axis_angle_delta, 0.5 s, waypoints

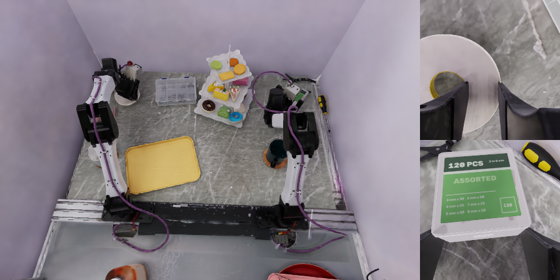R 548 -387 41, 68 -68 -26, -70 -71 4, 90. L 546 379 46, 49 -26 -83, -46 -89 1, 34. Camera -161 -13 972, 46 1 -89, 4 -100 1

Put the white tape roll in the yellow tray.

right position: 0.5 0.0 0.7; rotation: 0.17 -0.97 -0.14 2.5; gripper: 7.5
left position: 0.3 0.0 0.4; rotation: -0.29 -0.96 -0.03 0.8; gripper: 2.0
